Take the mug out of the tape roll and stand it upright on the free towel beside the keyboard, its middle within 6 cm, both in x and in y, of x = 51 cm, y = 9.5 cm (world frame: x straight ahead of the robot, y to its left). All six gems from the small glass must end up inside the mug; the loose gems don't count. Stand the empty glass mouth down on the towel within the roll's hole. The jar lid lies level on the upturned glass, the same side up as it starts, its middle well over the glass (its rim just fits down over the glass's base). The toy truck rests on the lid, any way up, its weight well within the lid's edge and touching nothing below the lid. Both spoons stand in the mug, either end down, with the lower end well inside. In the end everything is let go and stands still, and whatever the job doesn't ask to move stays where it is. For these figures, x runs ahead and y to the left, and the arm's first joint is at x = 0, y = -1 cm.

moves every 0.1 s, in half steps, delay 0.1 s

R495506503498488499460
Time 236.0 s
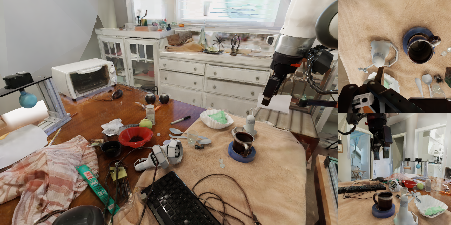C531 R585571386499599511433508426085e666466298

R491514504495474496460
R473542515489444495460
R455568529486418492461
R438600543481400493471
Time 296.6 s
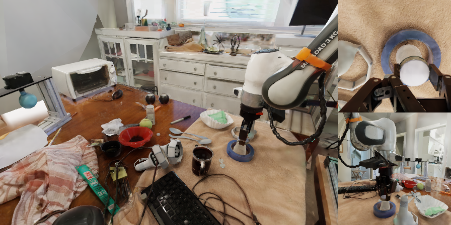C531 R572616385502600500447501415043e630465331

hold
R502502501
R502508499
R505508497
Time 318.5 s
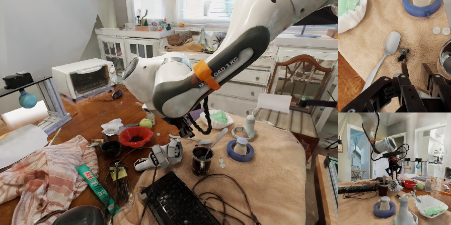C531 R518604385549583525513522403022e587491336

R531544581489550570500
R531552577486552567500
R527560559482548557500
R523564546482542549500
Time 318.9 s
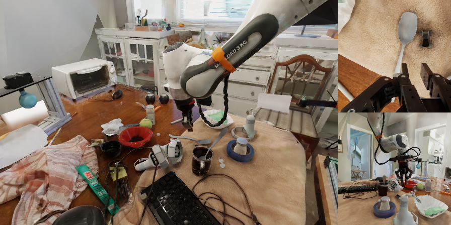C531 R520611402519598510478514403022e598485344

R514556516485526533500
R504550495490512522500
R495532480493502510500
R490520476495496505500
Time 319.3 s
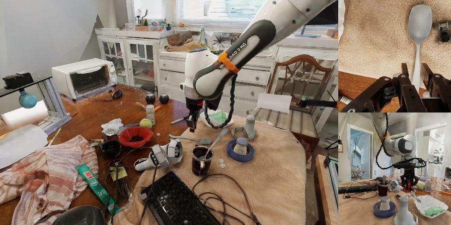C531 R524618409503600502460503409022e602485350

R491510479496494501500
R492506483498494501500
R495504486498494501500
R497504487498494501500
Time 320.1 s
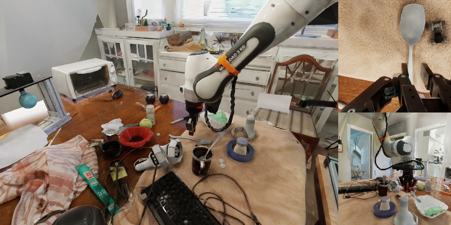C531 R522621406500600500461500408022e601485351

hold
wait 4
R500512500
R500524500
R499544502
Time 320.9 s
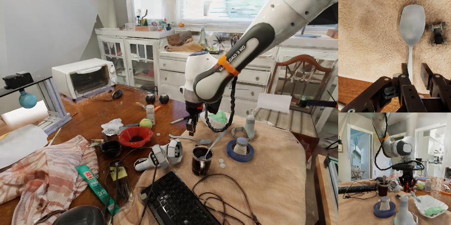C531 R523622406501600500461500408022e601486351

R499558502
R499556502
R499548504
R498528508
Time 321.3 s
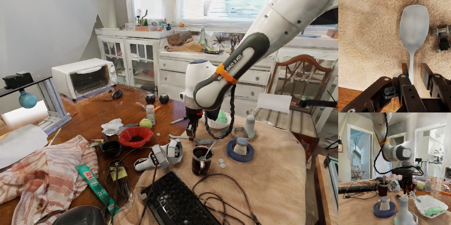C531 R523629405500600499461500408022e599489353

R495512509
R495502511
R495502511
R495502509502500501478
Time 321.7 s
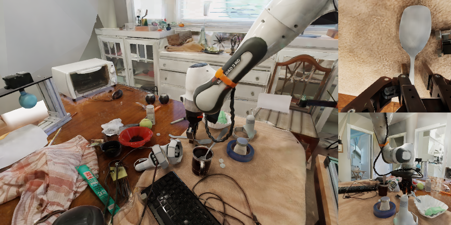C531 R523631405500600499461500408022e598490354

R495502509502500501478
R498502508502500499482
R500502506501500498491
R501502502501500498492
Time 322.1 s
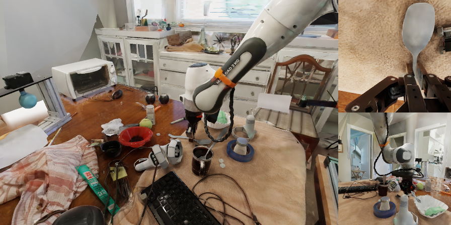C531 R522631406500600500461500408008e598491354

R502502501501502498492
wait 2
R502502499
R502502499
R502502499
R503502497
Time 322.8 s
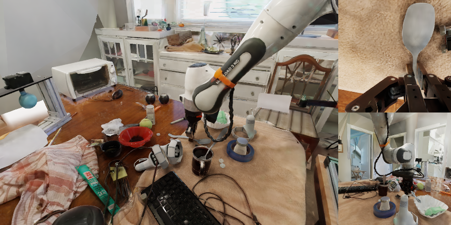C531 R522631407500600500461500408008e598491354

R503502497
R503502497
R503502497
R503502497
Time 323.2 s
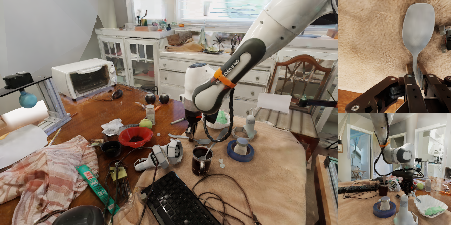C531 R522631407500600501461501408008e597491354

R503502497
R503502497
R503482497
R503462497
R502418492495502496492
R504374487491504493492
R505328466483510487492
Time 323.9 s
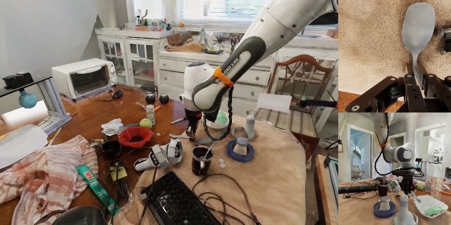C531 R524629406504600499460500408008e598490353

R507298444478514483492
R511294414471520477492
R513304394466522472492
R518324374463524467492
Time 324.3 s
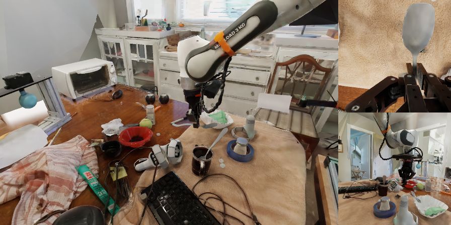C531 R527605399517598487453496412008e603482348

R518342366463526463492
R522362355460528456492
R521376348458528451492
R519408348459528447492
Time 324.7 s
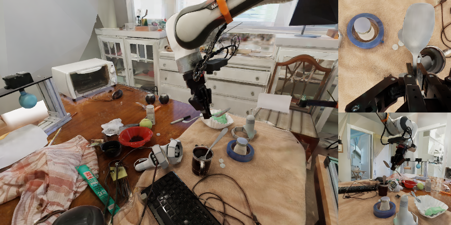C531 R534582379537586465440494420008e604480344

R514438352459526445492
R503492383464522451492
R498534408468518458492
R488550445476514473492
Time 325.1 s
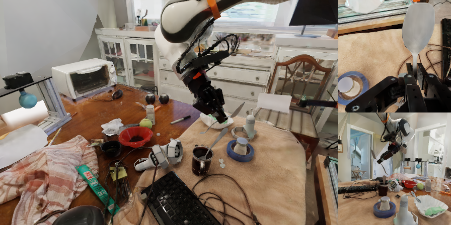C531 R540574358555564446430500429008e599484344

R484548469483510485492
R479520486488508497492
R475494491493506504492
R475476491496506507492
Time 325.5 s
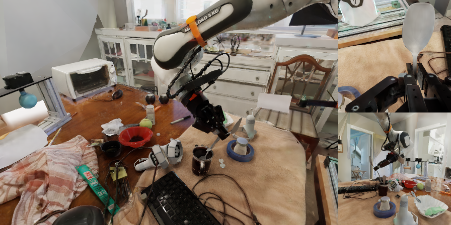C531 R541585353561553441428505431008e592492348

R477470492496506507492
R480470490496506507492
R482474489496506507492
R488478492496504507492
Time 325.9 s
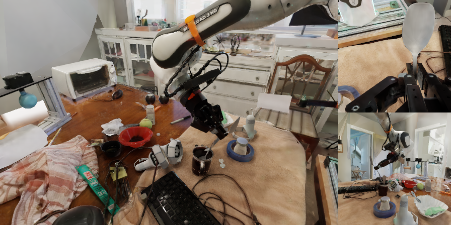C531 R539584353560553440427504432008e592492348

R493484494496502505492
R499490496
R502494499
hold
